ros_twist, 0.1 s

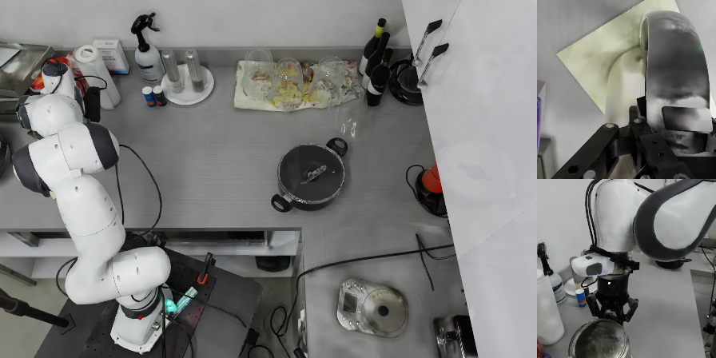R 426 492 180, -8 18 -98, -87 -49 -2, 39. Camera -122 -452 1474, 42 16 -89, 35 -94 0

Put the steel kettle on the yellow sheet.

twist: {linear: {x: 0.003, y: 0.000, z: 0.007}, angular: {x: -0.02, y: 0.01, z: -0.03}}
gripper: {position: 0.070}
